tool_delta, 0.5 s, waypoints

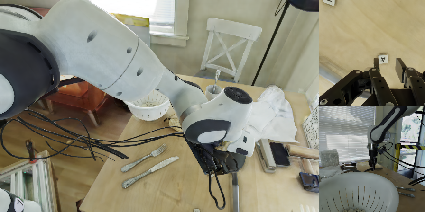R 174 619 310, -1 100 -3, -34 3 94, 30. Camera 688, -2 70 72, 100 2 0

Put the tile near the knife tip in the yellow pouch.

R489499510497497497499
